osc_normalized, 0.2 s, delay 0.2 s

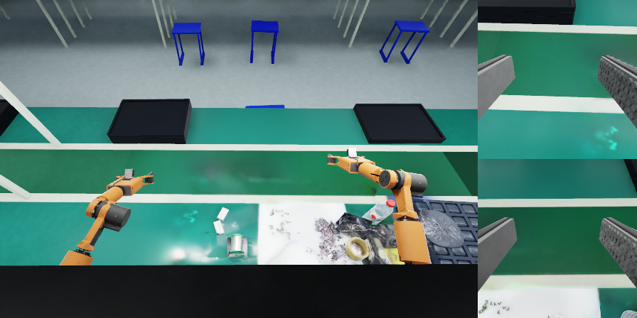R 616 -410 339, 74 -2 -67, -2 -100 0, 73. L 563 396 292, 75 0 -66, 1 -100 1, 72. Base. Camera 59 0 1089, 59 0 -81, 0 -100 0

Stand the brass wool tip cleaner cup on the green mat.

[0.000, 0.000, -0.089, 0.000, 0.000, 0.000, -1.00, 0.000, 0.000, -0.089, 0.000, 0.000, 0.000, -1.00, 0.000, 0.000, 0.000]
